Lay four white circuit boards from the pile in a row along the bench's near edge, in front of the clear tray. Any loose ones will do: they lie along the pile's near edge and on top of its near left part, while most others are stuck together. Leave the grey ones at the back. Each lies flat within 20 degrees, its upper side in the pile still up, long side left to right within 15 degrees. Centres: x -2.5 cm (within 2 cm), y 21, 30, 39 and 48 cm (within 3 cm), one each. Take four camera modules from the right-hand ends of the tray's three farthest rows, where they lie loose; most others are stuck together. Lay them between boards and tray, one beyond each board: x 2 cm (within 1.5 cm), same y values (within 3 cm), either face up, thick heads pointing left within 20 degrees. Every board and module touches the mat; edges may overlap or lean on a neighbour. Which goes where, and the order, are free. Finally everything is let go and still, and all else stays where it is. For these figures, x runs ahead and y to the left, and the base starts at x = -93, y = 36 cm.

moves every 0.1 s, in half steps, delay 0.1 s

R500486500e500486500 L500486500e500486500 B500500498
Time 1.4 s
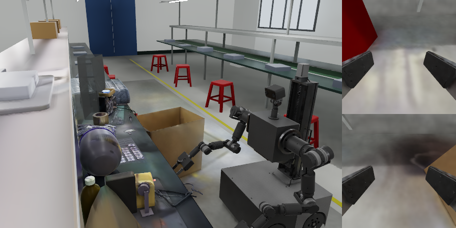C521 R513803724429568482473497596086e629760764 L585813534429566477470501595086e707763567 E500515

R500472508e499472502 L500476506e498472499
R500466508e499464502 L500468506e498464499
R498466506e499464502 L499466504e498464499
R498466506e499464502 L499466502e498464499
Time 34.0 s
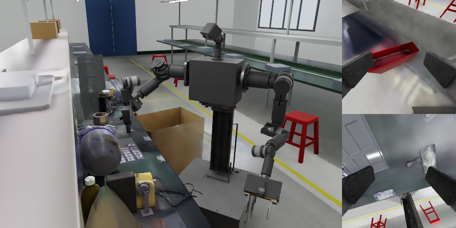C521 R431672647500599514499486599086e431632692 L597713491463566435413501550086e664664598 E457549

R374482542509530524500
R393490536507526519500
R413498530505522516500
R453516517503514509500
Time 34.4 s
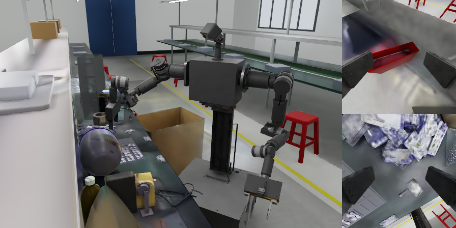C521 R410670654489597520520483597086e427626697 L597713491463566435413501550086e664664598 E457549

R486530504e500498515
R497520501e499496510
hold
hold
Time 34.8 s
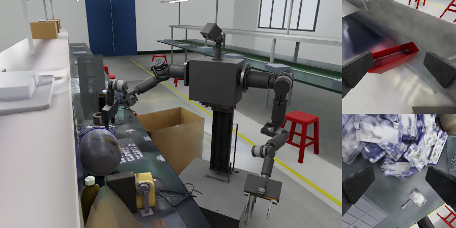C521 R405674655487597521524483596086e426625699 L597713491463566435413501550086e664664598 E457549

hold
R500510500
R500522500
R499530502
R499534502
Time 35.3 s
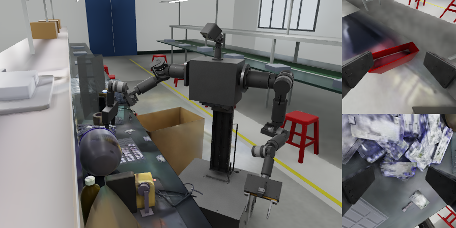C521 R406678655487597521524483596086e427626700 L597713491463566435413501550086e664664598 E457549

R501530503499500502500
R502524501
R500512500500500500477
R500502500500500500477
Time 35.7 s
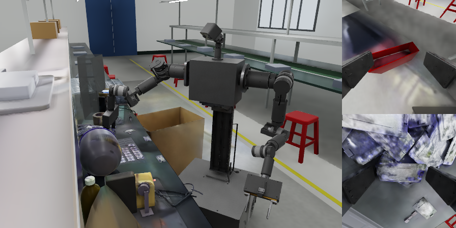C521 R406683655487597520524483596072e428628702 L597713491463566435413501550086e664664598 E457549

R500500500500500500492
R500498500498500499492
R500488500500500500492
R500478500
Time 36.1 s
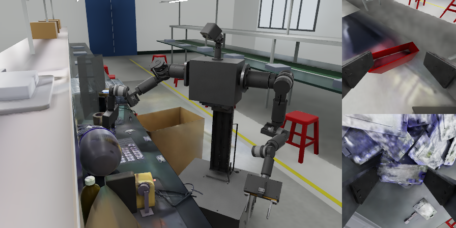C521 R405683655487597521524483596072e428628702 L597713491463566435413501550086e664664598 E457549

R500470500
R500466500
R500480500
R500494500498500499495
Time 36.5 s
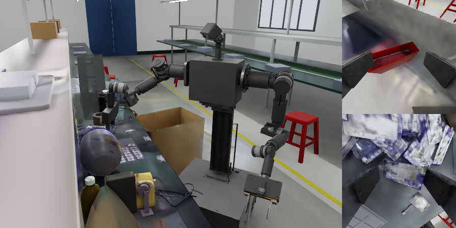C521 R405677655486597521524483596066e427626701 L597713491463566435413501550086e664664598 E457549

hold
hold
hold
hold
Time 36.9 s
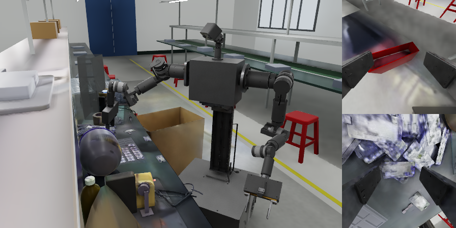C521 R405677655487597520524483596065e427626701 L597713491463566435413501550086e664664598 E457549

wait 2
R504502499495500496515
R509504499488498490515
R513508500483496486500
R516508501480498483500
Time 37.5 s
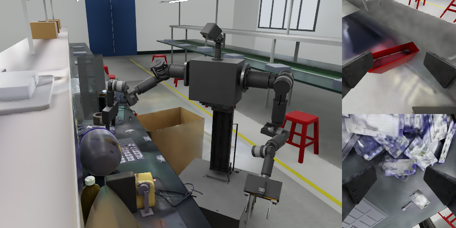C521 R407678655491599514522488597079e427626704 L597713491463566435413501550086e664664598 E457549

R513506500483498486500
R508504500488498490500
R506502502494500494500
hold
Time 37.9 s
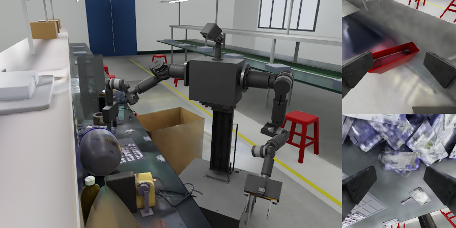C521 R409679655500600503520497598079e428627711 L597713491463566435413501550086e664664598 E457549

hold
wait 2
R498514499
R498528499
R500530500502500501500
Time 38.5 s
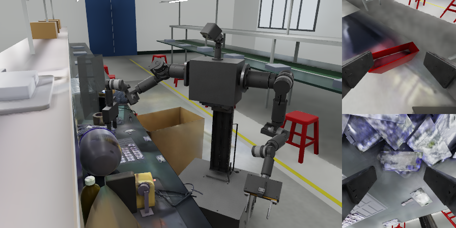C521 R409681655501600502520498598079e428627712 L597713491463566435413501550086e664664598 E457549

R500528500
R500514500502500501484
R499502502500500500484
R500500500500500500492
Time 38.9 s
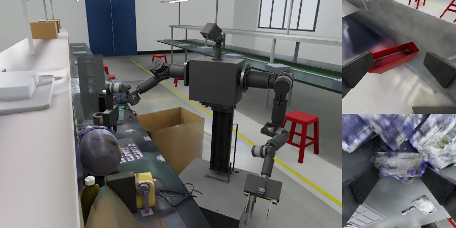C521 R409686655501600503520497598072e429628713 L597713491463566435413501550086e664664598 E457549

R500498500500500500492
R501486498500500500492
R500474500
R500464500
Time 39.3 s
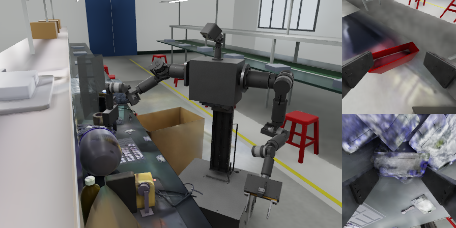C521 R409683655501600504520496598072e429628712 L597713491463566435413501550086e664664598 E457549

R500460500
R498478499
R498494499
hold
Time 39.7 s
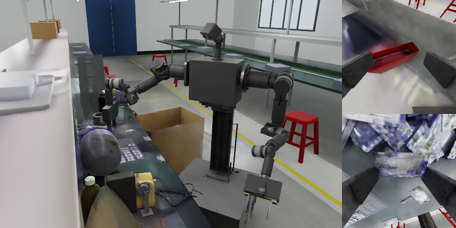C521 R409678655500600504520496598072e428627711 L597713491463566435413501550086e664664598 E457549

hold
R518500491499496497490
R534500479499492497490
R560498462499486497490
R583498450499482497490
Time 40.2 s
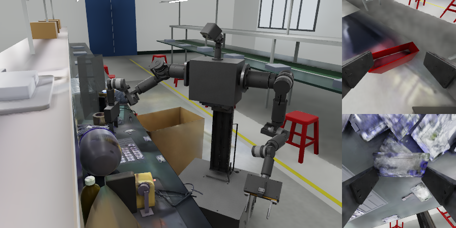C521 R416678651502600503514497599072e428629707 L597713491463566435413501550086e664664598 E457549

R601498439497478495490
R611498432498476493490
R614500431497476495490
R614498431497474495490
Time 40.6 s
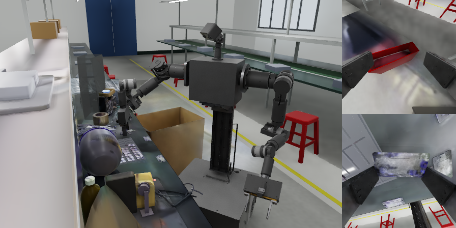C521 R440678637505600502498498600072e433634693 L597713491463566435413501550086e664664598 E457549

R614498431497474495490e544528407
R614498429497474495490e552526405
R613498432498476493490
R608498435497476495490
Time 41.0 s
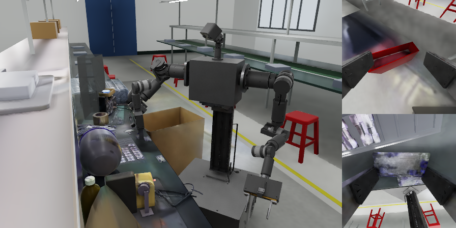C521 R465678622509600502478500598072e441638675 L597713491463566435413501550086e664664598 E457549

R585512449499480497490
R562524463499486497490
R531530482499492497490
R508534496
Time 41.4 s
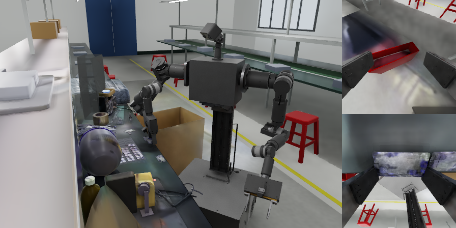C521 R479682613510599502467502594072e448639665 L597713491463566435413501550086e664664598 E457549

R500520500500500500514
R499504502500500500509
hold
hold
